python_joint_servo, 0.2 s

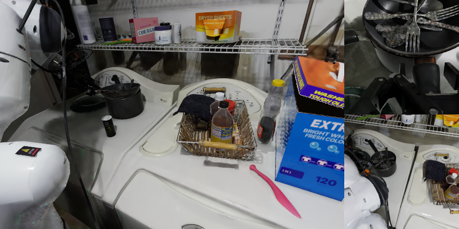R joints 31 37 28 -84 -56 87 -50, 520 384 129, 35 -63 -69, -86 -52 4, 56. Camera -18 -371 463, 74 45 -51, 49 -87 -6
arm.servo_j([0.544, 0.638, 0.497, -1.459, -0.978, 1.510, -0.871])
arm.gripper.move(0.056)

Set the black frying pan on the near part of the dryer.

arm.servo_j([0.537, 0.618, 0.491, -1.505, -0.988, 1.555, -0.829])
arm.gripper.move(0.016)
